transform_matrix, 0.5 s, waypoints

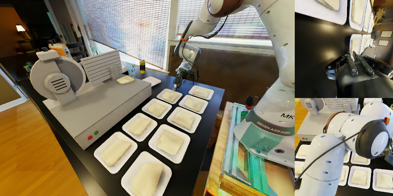R 459 -183 31, 1 79 -61, 0 62 79, 17. Camera 198 494 473, 50 -63 -59, -80 -60 -4
matrix: -1.000 0.000 0.011 0.459 0.009 0.615 0.788 -0.183 -0.007 0.789 -0.615 0.031; gripper: 0.017

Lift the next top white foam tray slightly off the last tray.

matrix: -0.996 0.069 0.049 0.511 0.084 0.719 0.690 -0.234 0.013 0.691 -0.722 0.079; gripper: 0.012
